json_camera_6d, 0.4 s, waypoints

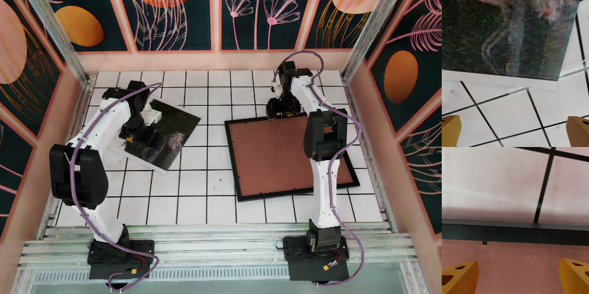R 233 -124 1112, -3 38 93, 98 -19 10, 61. L -255 -12 956, 1 46 89, 93 31 -17, 78. Camera 948, 0 -50 -87
{"right": {"position": [0.233, -0.124, 1.112], "rotation": [-0.215, -0.906, 0.364, 0.976, -0.190, 0.104], "gripper": 0.061}, "left": {"position": [-0.255, -0.012, 0.956], "rotation": [0.355, -0.832, 0.426, 0.935, 0.313, -0.168], "gripper": 0.078}}

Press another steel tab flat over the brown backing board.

{"right": {"position": [0.279, -0.143, 1.106], "rotation": [-0.423, -0.857, 0.294, 0.906, -0.395, 0.153], "gripper": 0.060}, "left": {"position": [-0.255, -0.012, 0.956], "rotation": [0.355, -0.832, 0.427, 0.935, 0.313, -0.168], "gripper": 0.080}}
